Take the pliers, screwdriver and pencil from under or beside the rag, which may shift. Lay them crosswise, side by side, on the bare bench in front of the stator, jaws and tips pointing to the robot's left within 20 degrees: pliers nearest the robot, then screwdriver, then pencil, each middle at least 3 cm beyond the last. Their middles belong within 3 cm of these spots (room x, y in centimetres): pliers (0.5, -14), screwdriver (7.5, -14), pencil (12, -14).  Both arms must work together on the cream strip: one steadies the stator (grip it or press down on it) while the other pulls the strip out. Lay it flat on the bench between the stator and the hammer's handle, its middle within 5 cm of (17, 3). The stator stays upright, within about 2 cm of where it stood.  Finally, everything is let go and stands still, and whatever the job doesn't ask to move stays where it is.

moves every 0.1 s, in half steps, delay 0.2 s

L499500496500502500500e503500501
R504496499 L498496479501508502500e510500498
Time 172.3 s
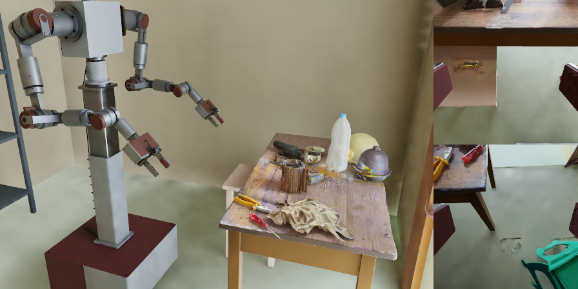C521 R443664605567570474464500407084e315621651 L504675805566570472464497407085e379623861 E500548

R504496499 L493498460503516503500e519500499
L486498443504524505500e527498502
L477498432504534505500e535498506
R503498497 L468498420504540505500e539496506
L458496411505546507500e545494506
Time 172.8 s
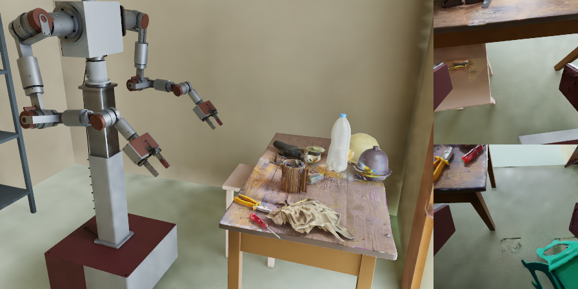C521 R443664605566570474464500407084e315621651 L500677796559573465449499414085e383623862 E500548

L446496409507552506500e550492506
L434494410506558504500e553490509
L423492415506562504500e553488509
L415490422504564505500e555486508
L408488431503564503500e555486508
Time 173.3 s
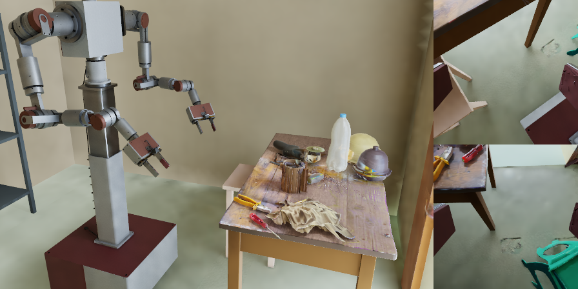C521 R443664605566570474464500407084e315621651 L484678774533579448414501448085e395621865 E500548

L403486442501564502500e553484509
L400484456498564501500e551484508
L403482468496562501500e546484507
L409482478497556503500e545482504
L418480488497550503500e540484503
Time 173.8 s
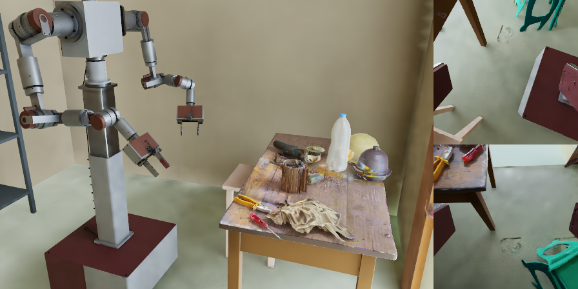C521 R443664605566570474464500407084e315621651 L458676759496580440400500507085e408617868 E500548

L429480494494544502500e534486504
L443482497494534502500e526488505
L460484497496524501500e520490501
L478488498496514501500e513494499
L494492496498506501500e506498498
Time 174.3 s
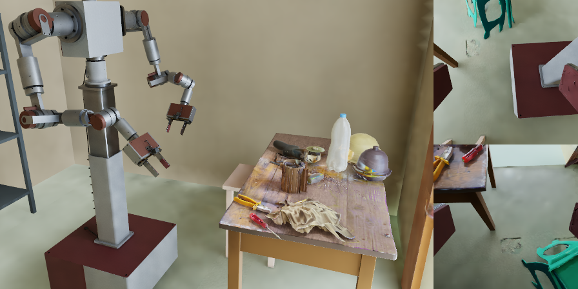C521 R443664605566570474464500407084e315621651 L438673758471578444411499546085e416614869 E500548

L500494496
L502492495
L502492495
L501494493
L501494493
L501496497
hold
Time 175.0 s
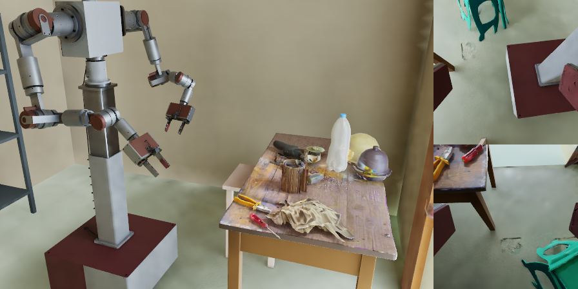C521 R443664605566570474464500407084e315621651 L437673758468577445413499549085e418613869 E500548

hold
B505501499
B510502500
B515502500
B518503500
B520503500
B520503501
B520504501
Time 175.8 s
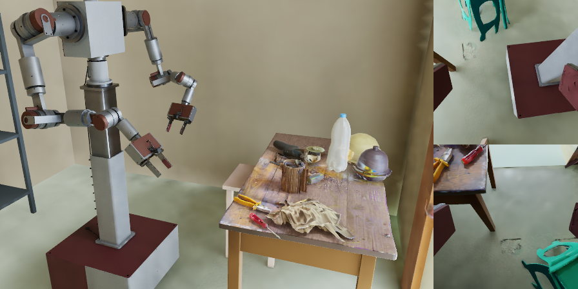C521 R446664605566570474464500407084e318621650 L440673757468577445413499550085e420613868 E500548

B520504500
B520504500
B520504501
B521503501
B521503500
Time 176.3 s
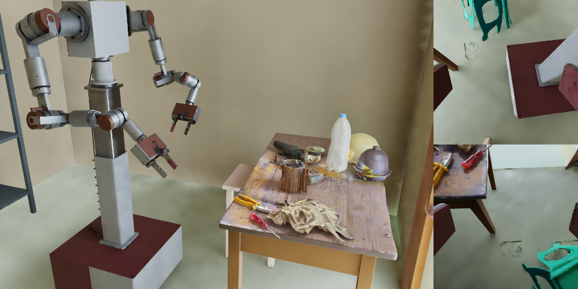C521 R452664603566570474464500407084e324621649 L445673756468577445413499550085e426613867 E500548

B521503500
B521504501
B520504501
B520504501
B520504501
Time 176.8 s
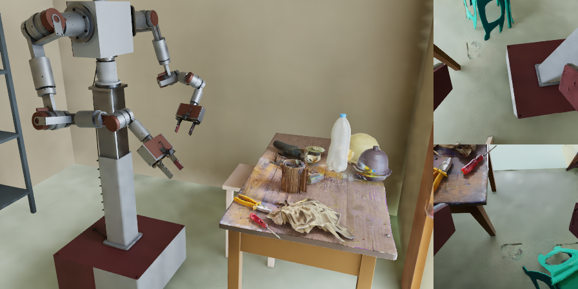C521 R459664601566570474464500407084e331621647 L452673754468577445413499549085e433613865 E500548

B520504501
B520504501
B520504501
B520503501
B520503501
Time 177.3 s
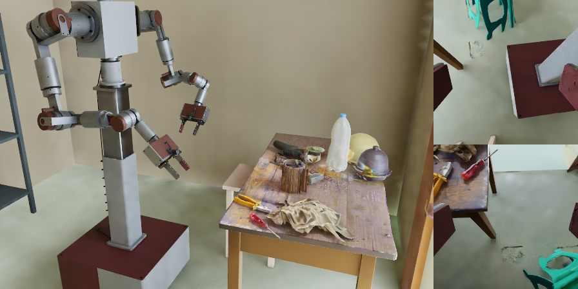C521 R464664600567570474464500407084e336621646 L458673753468577445413499549085e438613864 E500548

B521503501
B521504500
B521504500
B521504501
B520504501
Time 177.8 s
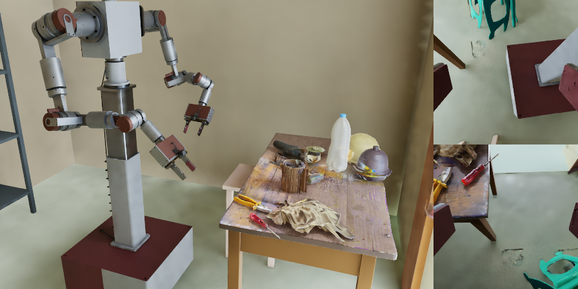C521 R471664599567570475464500407084e343621644 L464673751468577445413499549085e445613862 E500548

B520504501
B520504501
B520503501
B520503501
B520503501
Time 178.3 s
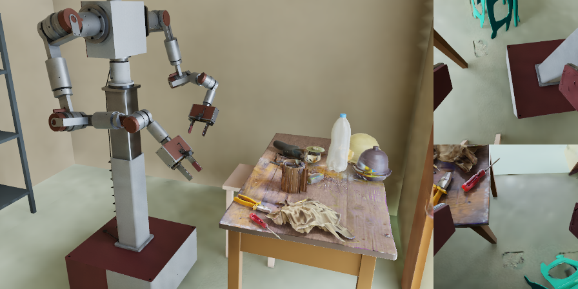C521 R478664597567570475464500407084e350621642 L471673750468577445413499549085e451613861 E500548

B520504500
B521504500
B521504501
B521504501
B521504501
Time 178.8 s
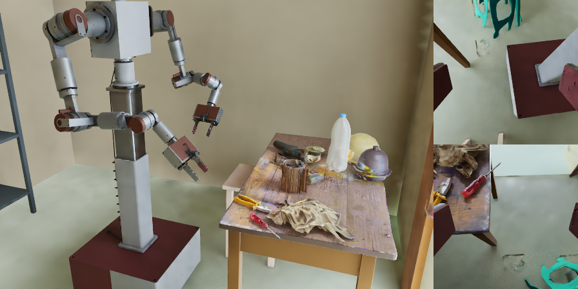C521 R483664596567570475465500406084e355621641 L476673748468577445413499549085e456613860 E500548

B520504501
B520503501
B520503501
B520503501
B520504501
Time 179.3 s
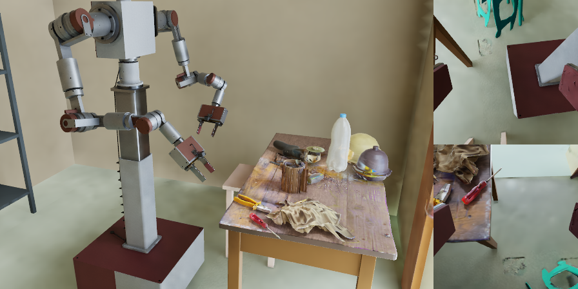C521 R490664594567570475465500406084e362621639 L483673747468577445413499549085e462613858 E500548

B520504500
B520504501
B520504501
B521503501
B521503500
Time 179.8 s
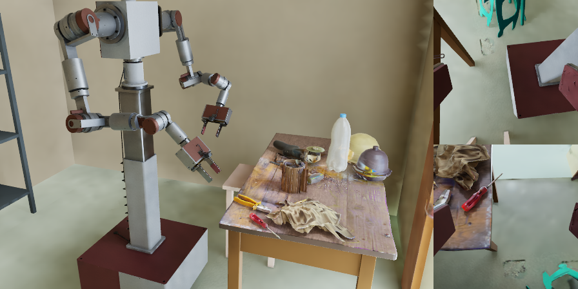C521 R496664593567570475465500406084e368621638 L489673746468577445413499549085e468613857 E500548

B521503501
B521504501
B520504501
B520504501
B520504501
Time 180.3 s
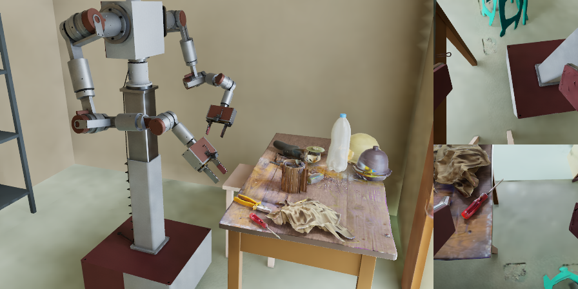C521 R504664591567570475465500406084e375621636 L496673744468577445413499549085e475613855 E500548

B520504501
B520504500
B520503500
B520503501
B520503501
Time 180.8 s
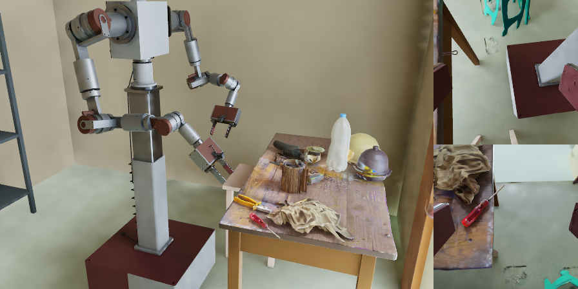C521 R510664590567570475465500406084e381621634 L502673743468577445413499549085e481613854 E500548

B521504501
B521504501
B521504501
B520504501
B520504501
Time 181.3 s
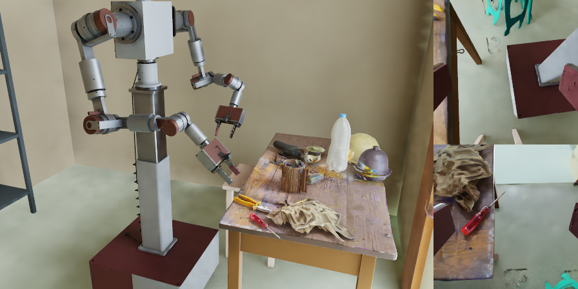C521 R516664589567570475465500406084e387621633 L507673741468577445413499548085e487613852 E500548

B520504501
B520503501
B520503500
B520503500
B520504501
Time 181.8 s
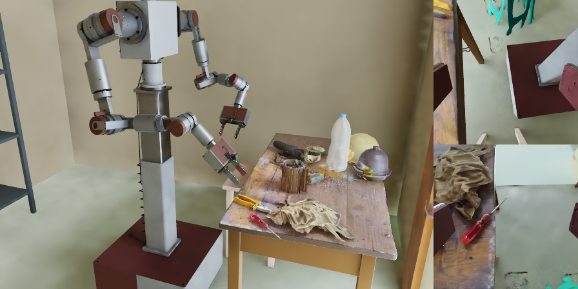C521 R523664587567570475465500406084e394621631 L514673740469577445412499548085e493613851 E500548

B521504501
B521504501
B521504501
B521504501
B520503501
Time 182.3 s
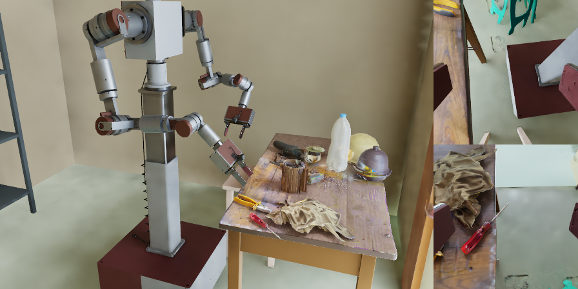C521 R529664586567570475465500406084e401621630 L520673738469577445412499548085e500613849 E500548

B520503501
B520503501
B520504500
B520504500
B520504501
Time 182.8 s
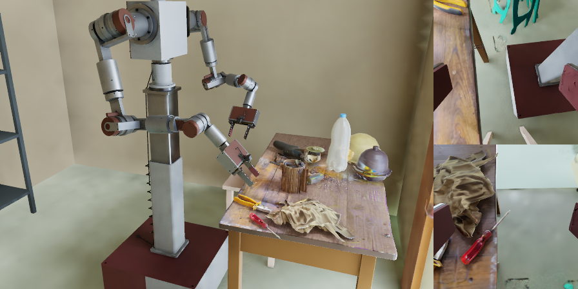C521 R536664584567570475466500406084e407621628 L527673737469577445412499548085e506613848 E500548

B520504501
B520504501
B521504501
B521503501
B521503501
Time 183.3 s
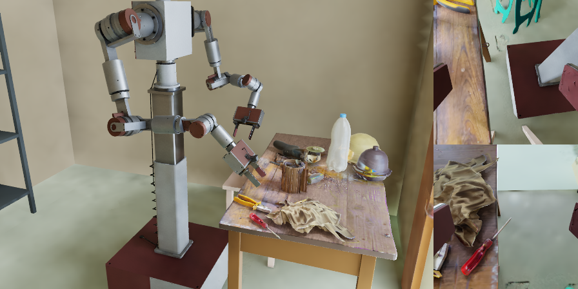C521 R542664583567570475466500406084e413621627 L533673736469577445412499548085e512613847 E500548

B520503501
B520504500
B520504500
B520504501
B520504501
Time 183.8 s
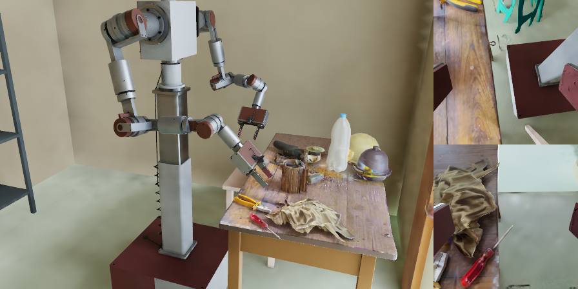C521 R548664582567570476466500406084e420621625 L539673734469577445412499548085e518613845 E500548

B520503501
B521503501
B521503501
B521504501
B521504501
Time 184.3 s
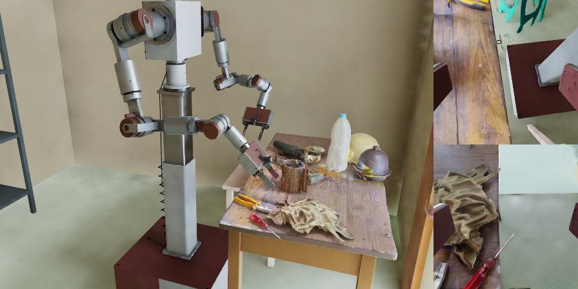C521 R555664580567570476466500406084e426621624 L545673733469577445412499548085e524613844 E500548

B520504501
B520504501
B520504500
B520504500
B520503501
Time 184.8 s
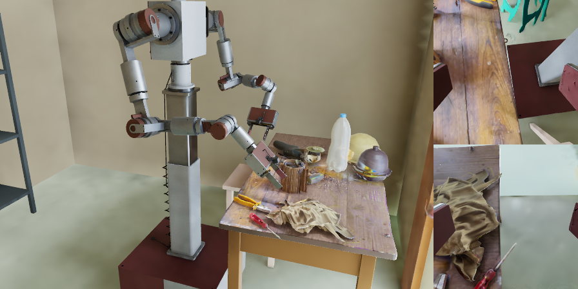C521 R561664579567570476466500406084e432621622 L551673732469577445412499548085e529613842 E500548

B520503501
B520503501
B520504501
B521504501
B521504501
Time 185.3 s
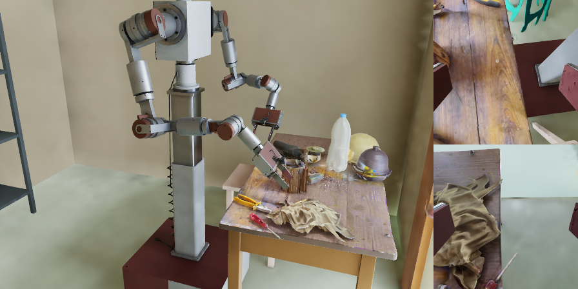C521 R568664578567570476466500406084e439621621 L558673730469577445412499548085e536613841 E500548

B521504501
B521503501
B520503501
B520503501
B520504500
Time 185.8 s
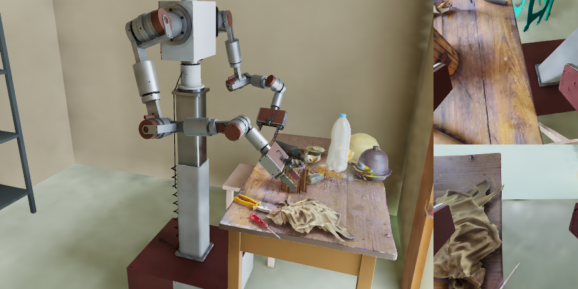C521 R574664576567570476466500406084e445621619 L564673729469577444412499547085e542613840 E500548

B520504501
B520504501
B520504501
B520504500
B520504500
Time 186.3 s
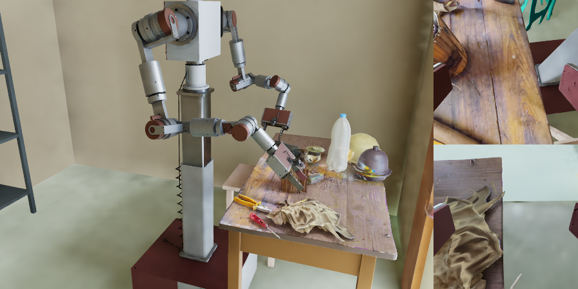C521 R581664575567570476466500406084e452621618 L570673727469577444412499547085e548613838 E500548

B521503501
B521503501
B521503501
B521504501
B520504501
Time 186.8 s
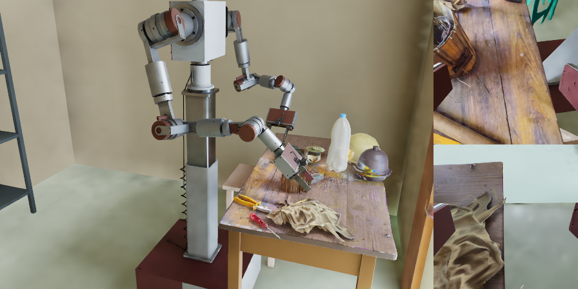C521 R587664574567570476466500406084e458621616 L577673726469577444412499547085e554613837 E500548

B520504501
B520504501
B520503501
B520503501
B520503501
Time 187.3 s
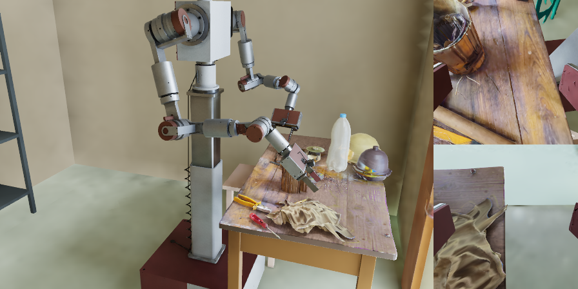C521 R593664573567570476467500406084e464621615 L583673725469577444412499547085e561613836 E500548

B520504500
B521504500
B521504501
B521504501
B521504501
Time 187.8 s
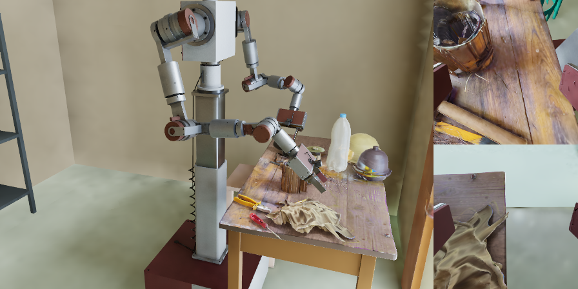C521 R599664571567570476467500406084e470621613 L588673724469577444412499547085e566613834 E500548

B520504501
B520503501
B520503501
B520503501
B520504500
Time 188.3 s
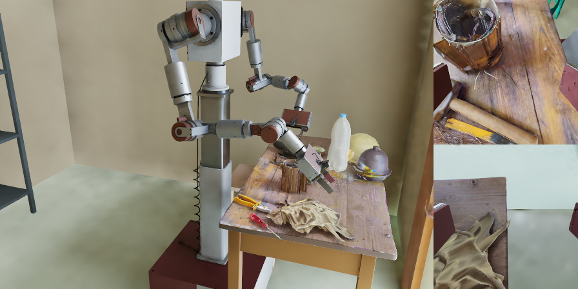C521 R606664570567570476467500406084e477621612 L595673722469577444412499547085e573613833 E500548

B520504500
B520504501
B521504501
B521503501
B521503501
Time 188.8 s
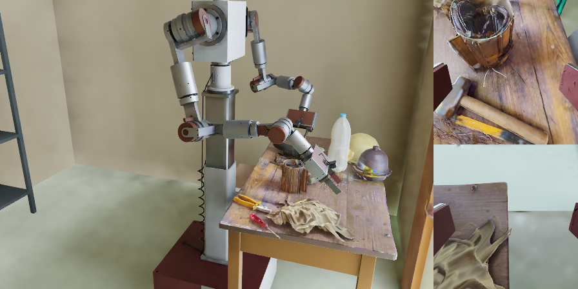C521 R613664569567570476467500406084e483621610 L602673721470577444412499547085e579613832 E500548

B516503501
B510502500
B506502500
hold
hold
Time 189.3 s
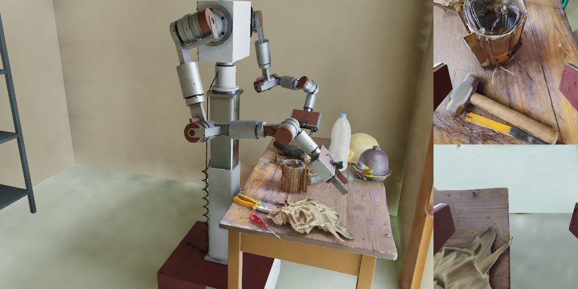C521 R618664568567570476467500406084e489621609 L607673720470577444412499547085e584613830 E500548

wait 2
R496504506e496500501
R488516519503502503500e491502503
R478534538507502508500e485504505
R465550555509504512500e478504510
R451562569509506514500e469506513
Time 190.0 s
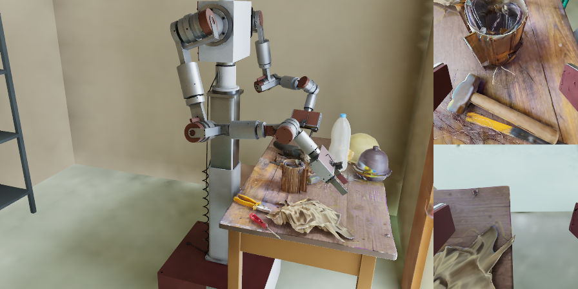C521 R618665569567571477466501406084e489621609 L607673720470577444412499547085e584613830 E500548

R438570582510508516500e461506514
R427576592511510517500e457506516
R415578599509510518500e451506518
R403578601509512518500e447504519
R393576605509512518500e447502519
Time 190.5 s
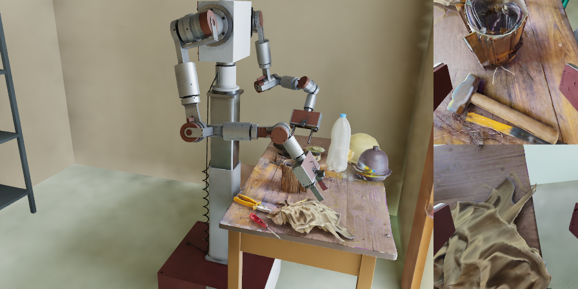C521 R604682588555581479459505409084e480622612 L607673720470577444412499547085e584613830 E500548

R388570602509514518500e447502519
R383562600506516517500e447500519
R382552596504516516500e447498517
R384544591503514514500e449496517
R390536583503514509500e452494513
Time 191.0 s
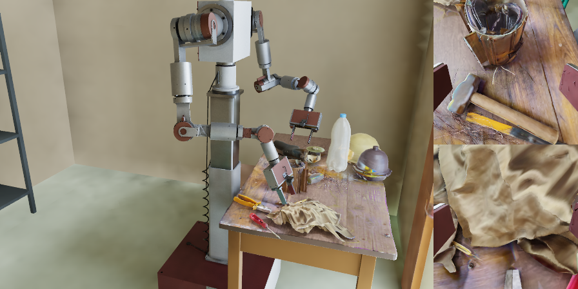C521 R573702617537591479444504417084e465623617 L607673720470577444412499547085e584613830 E500548

R397528574503514508500e454494513
R405520566501512508500e462494512
R418514555500512506500e468494512
R435508543501510504500e473494508
R454504532e479496506
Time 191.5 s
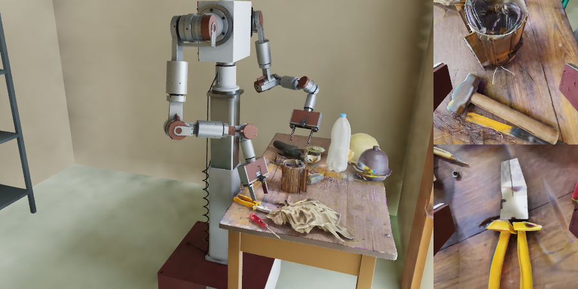C521 R548709636527594477433501425084e454622621 L607673720470577444412499547085e584613830 E500548

R473502518500502500500e489498504
R489502506e496500501
hold
hold
hold
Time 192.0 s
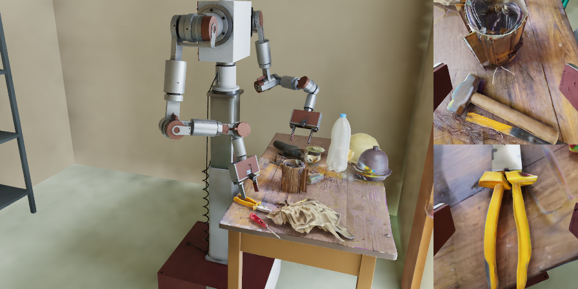C521 R537711643525594477430501429084e449621622 L607672720470577444412499547085e584613830 E500548

hold
R503508501499502503484
R507518502499504503484
R509520501500504500487
R508522499500502500491
R507522495
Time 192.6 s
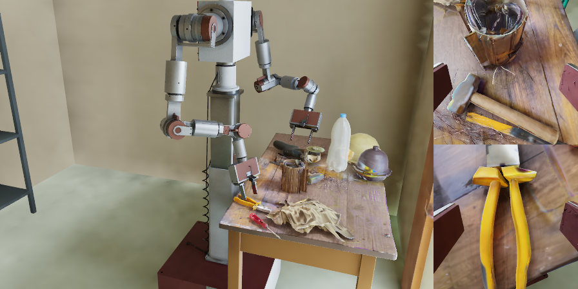C521 R537713643522594476429499430071e450621623 L607672720470577444412499547085e584613830 E500548

R507520495
R507522495
R507522495
R507518495
R505518496
